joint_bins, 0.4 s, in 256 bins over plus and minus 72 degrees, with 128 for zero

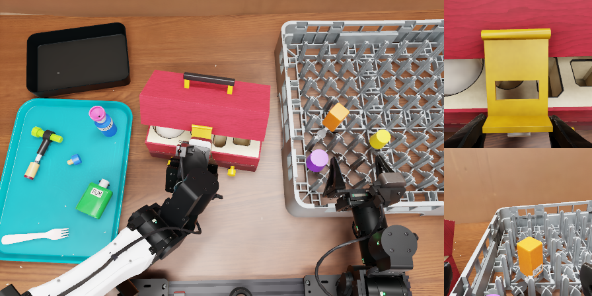R joints -2 0 0 -3 -6 6, 246 -244 194, 100 6 -2, 6 -99 -11, 88. L joints -45 67 28 1 -30 -18, 282 77 140, 82 -15 -55, -19 -98 -2, 43. Camera 32 36 907, 33 -1 -94, -2 -100 1

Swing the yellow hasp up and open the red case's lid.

128 128 128 128 128 128 255 140 144 159 110 139 133 113
